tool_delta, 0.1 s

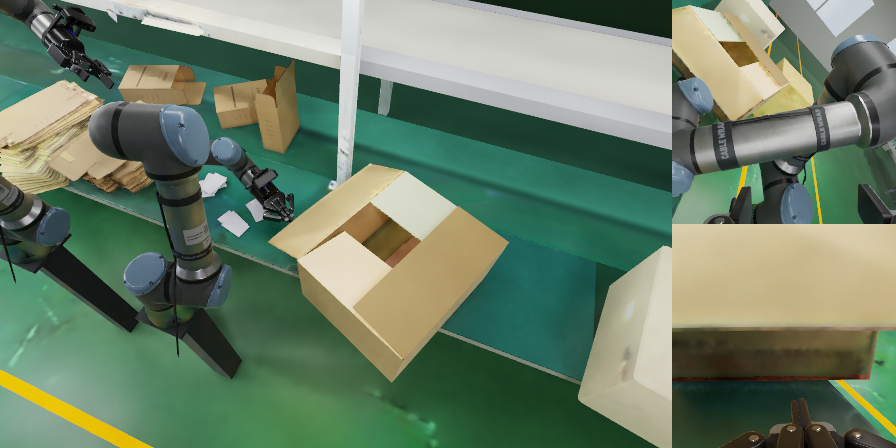R -138 1020 697, 67 31 -67, -71 0 -71, 0. L -610 617 862, 69 32 -65, -24 -74 -63, 75. Camera 1115, 0 83 56, 100 0 0

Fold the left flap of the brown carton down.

R516500524500500500500 L500500500500500500501
